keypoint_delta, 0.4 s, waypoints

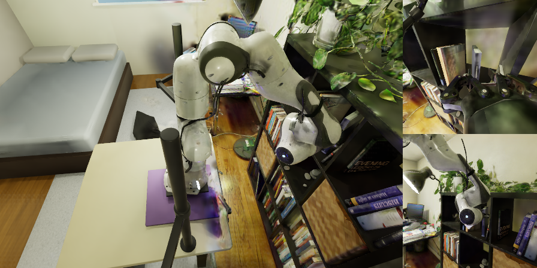R 574 607 604, 83 17 53, 54 -2 -84, 55. Camera 1156, 0 72 69, 100 0 0

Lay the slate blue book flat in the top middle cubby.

R555509570539501455506504448
